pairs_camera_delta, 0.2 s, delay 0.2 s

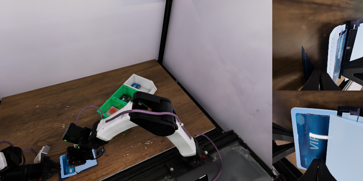R -275 321 637, -57 74 36, 70 20 69, 0. L -326 339 638, 64 27 72, 63 -71 -30, 0. Camera 707, 0 -70 -72

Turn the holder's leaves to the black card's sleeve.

R: position x=-5 y=-7 z=-7 rotation rx=-0.5 ry=-0.9 rz=+0.9 | L: position x=+0 y=+3 z=-1 rotation rx=-1.3 ry=+0.0 rz=+0.3
